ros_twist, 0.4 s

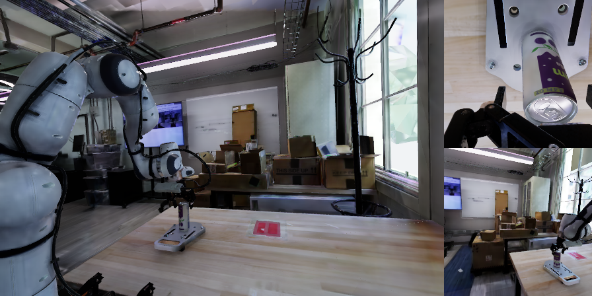R 610 -12 138, 24 -2 -97, 3 100 -1, 87. Camera -210 -496 470, 95 30 -4, 30 -95 -6

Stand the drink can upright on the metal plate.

twist: {linear: {x: -0.033, y: 0.003, z: 0.137}, angular: {x: 0.00, y: 0.00, z: 0.00}}
gripper: {position: 0.087}
